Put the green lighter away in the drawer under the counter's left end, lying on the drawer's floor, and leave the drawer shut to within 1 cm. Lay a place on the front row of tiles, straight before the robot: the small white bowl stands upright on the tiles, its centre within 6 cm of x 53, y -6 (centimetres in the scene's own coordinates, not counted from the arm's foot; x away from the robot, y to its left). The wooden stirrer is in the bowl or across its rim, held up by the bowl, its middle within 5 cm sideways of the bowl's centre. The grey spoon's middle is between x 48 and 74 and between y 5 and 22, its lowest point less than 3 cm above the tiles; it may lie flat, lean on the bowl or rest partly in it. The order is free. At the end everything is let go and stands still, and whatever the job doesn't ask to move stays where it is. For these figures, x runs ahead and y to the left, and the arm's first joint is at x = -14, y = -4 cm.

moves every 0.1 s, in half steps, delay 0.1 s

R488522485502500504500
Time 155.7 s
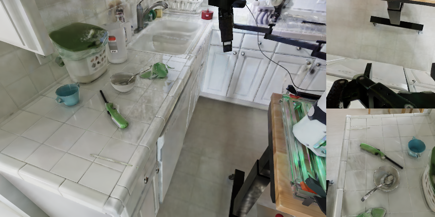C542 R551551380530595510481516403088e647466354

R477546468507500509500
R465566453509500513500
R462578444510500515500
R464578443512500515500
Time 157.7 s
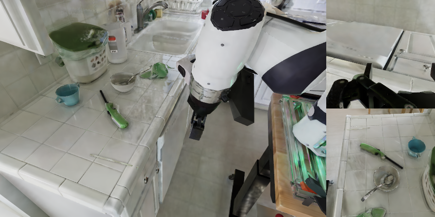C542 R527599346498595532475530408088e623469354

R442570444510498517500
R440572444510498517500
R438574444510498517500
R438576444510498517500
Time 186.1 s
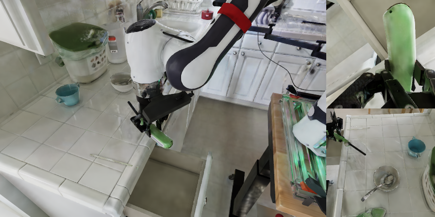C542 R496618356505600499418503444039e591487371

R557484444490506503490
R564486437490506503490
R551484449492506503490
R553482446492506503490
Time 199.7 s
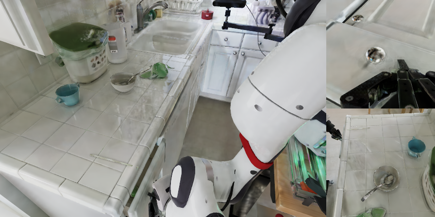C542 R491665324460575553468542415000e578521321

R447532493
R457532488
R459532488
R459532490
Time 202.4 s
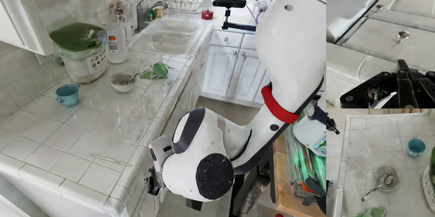C542 R494633331468582547467537413000e589495334

R525404572472496477500
R513432569476488484500
R506456562481484488500
R505480534485486489500
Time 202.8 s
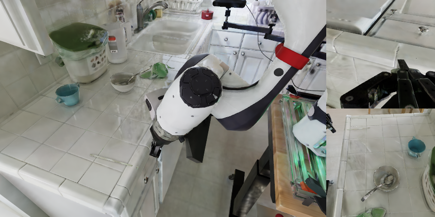C542 R497616346476589538471530409000e598482348

R497484534485486491500
R490482541485486491500
R483478554485484491500
R484478544487486493500
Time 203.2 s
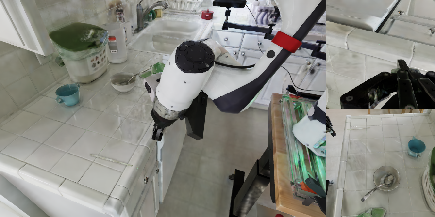C542 R497613355478592532478528406000e600479353

R483476548487486495500
R483476550485484493500
R480472556485482493500
R480476544485486495500
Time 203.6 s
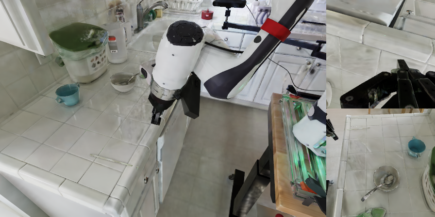C542 R496610366479594528485525404000e601478358

R477474549488486497500
R473474551486484497500
R470472559485482495500
R469474547488486497500
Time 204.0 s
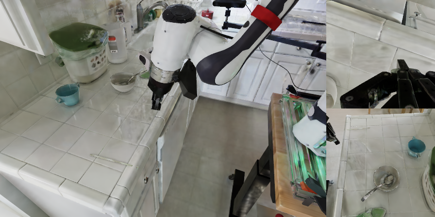C542 R495607377481596523493522403000e603477363

R463472552488486497500
R461472554488486497500
R458470563485484495500
R461474550487486495500
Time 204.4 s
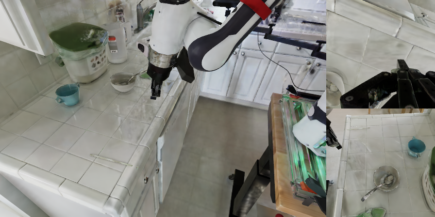C542 R494604388482597518499518402000e604477367

R457476555487486495500
R455478555487486495500
R452480563485484495500
R451488549485486495500
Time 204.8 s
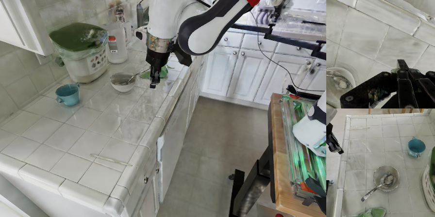C542 R493599399484598514506516401000e605477371

R447494556483484496500
R442500560483484496500
R439500570481482496500
R439504556484484498500
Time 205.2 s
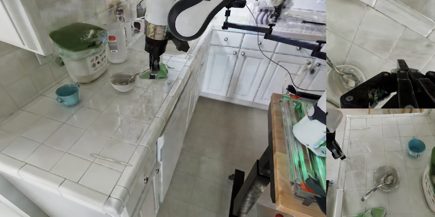C542 R492595410487599511513512402000e604478375

R438508559484484498514
R436510561484484498512
R435512569484484498512
R437512557486486499500
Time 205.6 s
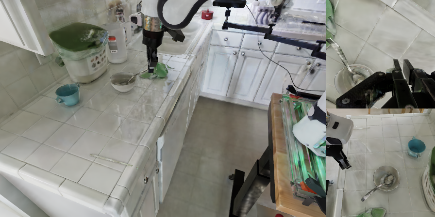C542 R490594422490599507520509402012e600482380

R436518561486486499516
R434524563486484499516
R433526569484482500515
R436524559484484502500
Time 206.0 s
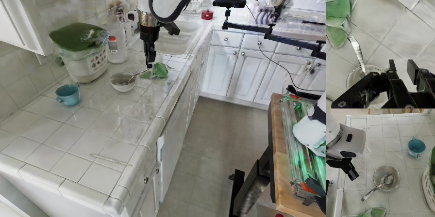C542 R488594433493600506526507404027e596487386

R437526553484486504516
R440526542486488503516
R443524534486488503515
R446522528486490503500
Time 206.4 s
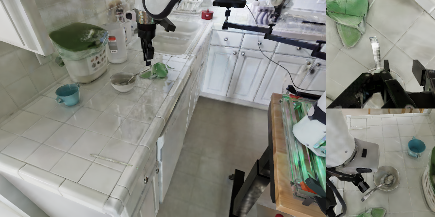C542 R485596443495600504531505405043e592493391

R448520523486490503500
R452518519486492505500
R453518515486492505500
R455518513488492505500
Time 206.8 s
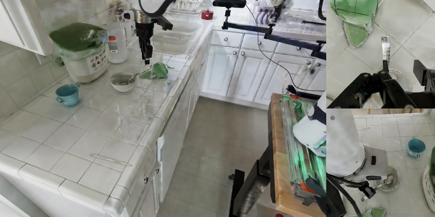C542 R484597447496600503533504406044e590497394

R457518510488492505500
R457518510488492505500
R461518508488494505500
R462518504488494505500
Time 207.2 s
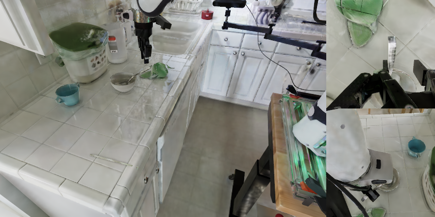C542 R482598450497600502535503406044e588500395

R464518500489494507500
R465516495489494507500
R465516493489496507500
R465514493489496507500
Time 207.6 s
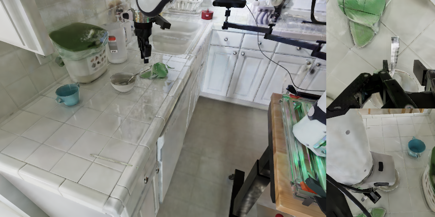C542 R482598451497600502536503407044e587502396

R468512497491496507500
R472506503495498507500
R479496506
R484488506
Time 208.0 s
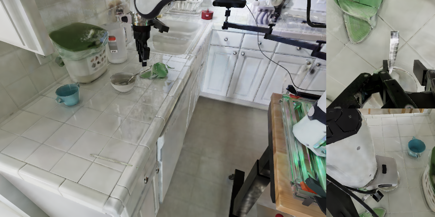C542 R480601449495600497538499407044e586505398

R492484503
R498488500
R502494498
R506498497
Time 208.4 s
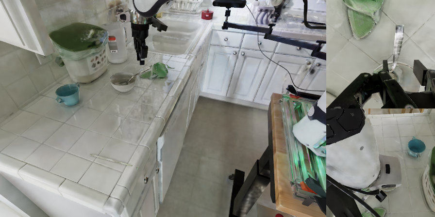C542 R477600450493600497537500407044e586506398

R506500497
R506500497
R506500497
R506500497
R506500497
R506500497
R506500497
R506500497
R506498497
R504498498
R504496500
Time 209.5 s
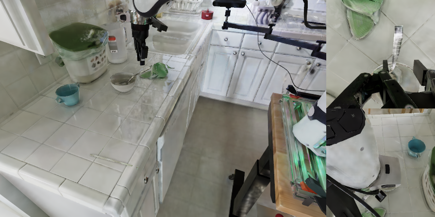C542 R477600450493600497538499407044e586506398

R502496500
R500496500
hold
hold
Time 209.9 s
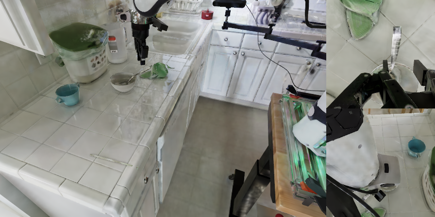C542 R478600450494600497538499407044e586505398

hold
R498502502
R498526502500498500500
R498546502
R498550502500496500500
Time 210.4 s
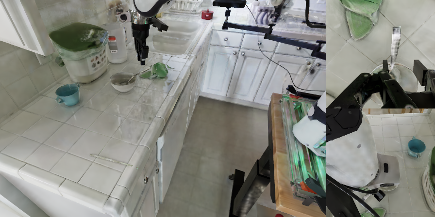C542 R478600449494600497538499407044e586505398

R496556504
R493554507
R491542509
R489540509
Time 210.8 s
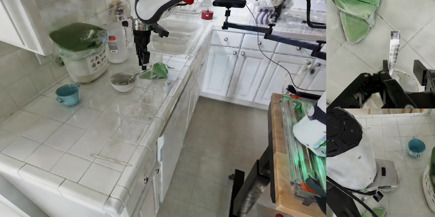C542 R479607448494600496538499408044e586506398

R487536509
R487534509
R487528509
R489528509
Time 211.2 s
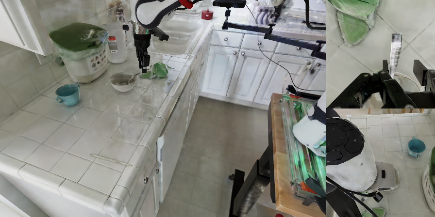C542 R479610448494600496538499407044e585508399

R487530509
R487532509
R487532509
R489528509
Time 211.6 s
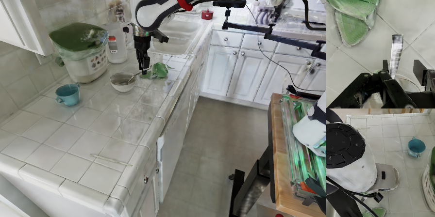C542 R479612448494600496538499407044e585509399

R489522511
R489518511
R489514511
R489514511
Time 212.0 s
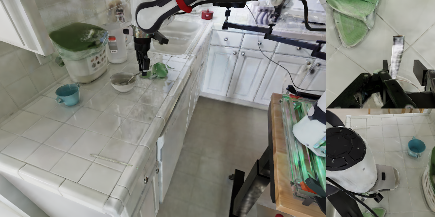C542 R479614448494600496538498407044e584509399

R489514511
R489512509
R489510509
R489504507
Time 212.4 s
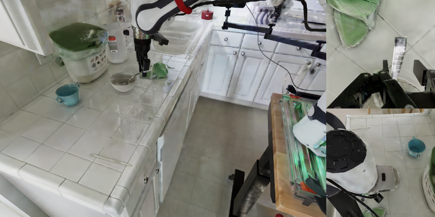C542 R479615448494600496539499408044e584510399

R491500507
R495498507
R500498504
R504498502
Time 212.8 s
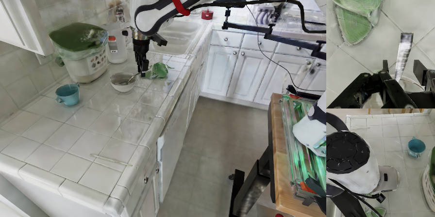C542 R477616449493600496539499408044e583512400

R506498499
R506498499
R506498497
R504498498
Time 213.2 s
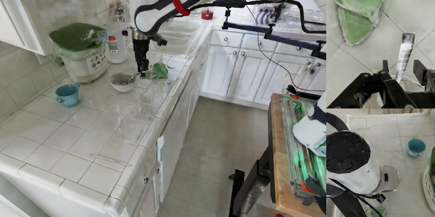C542 R477615450493600497540500408044e583512400

hold
hold
hold
R502498498500500500460
R502498498500500500460
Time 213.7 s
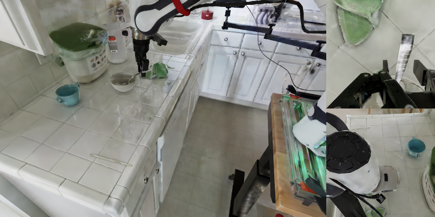C542 R477616450494600497540500408044e583512400

R502498498500500500460
R502498498500500500473
R502498498500500500486
R502498498500500500486
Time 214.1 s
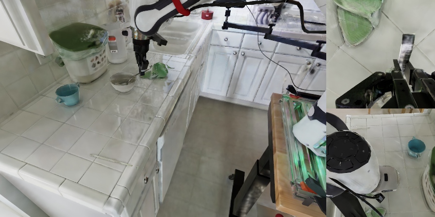C542 R477616450494600497540500408014e583512400

R502498498500500500487
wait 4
R504464500495500513490
R506432501488500523490
R509406493484500536490
R517392484476500545490
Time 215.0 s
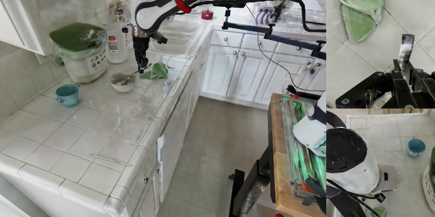C542 R476613450491600497540501408014e584511400

R517420452482502536490
R516456422486506523490
R505488395491508513490
R501504409493508509490
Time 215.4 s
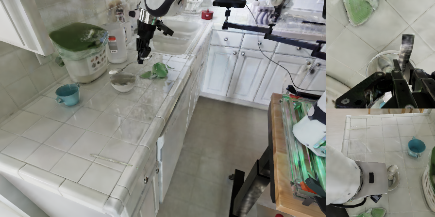C542 R476599446474596490539501408014e594498401

R497510414493510509490
R496510418493512509490
R493510414493514509490
R497504432495512507490
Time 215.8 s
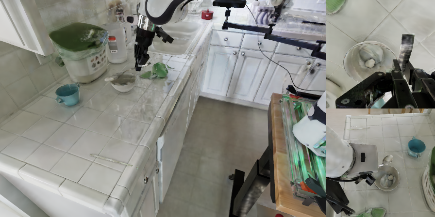C542 R474601433472595489538501407013e594494396

R497504426495514507490
R494502424495514507490
R493504414495516509490
R497502432495512507490
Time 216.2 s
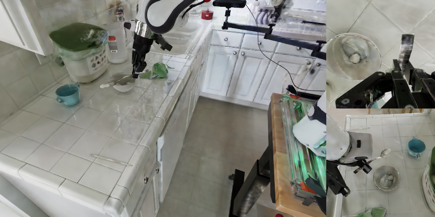C542 R472603421470595490534501406013e594492392

R497504430495514507490
R497504428495514507490
R494506420495516507490
R498504438497514506490
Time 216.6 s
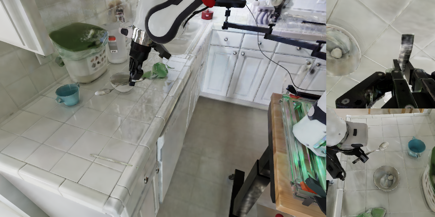C542 R470605409468594490531501405013e593491388

R498514438497514506490
R498524442497514506490
R498530444498514504490
R497550454498512504490
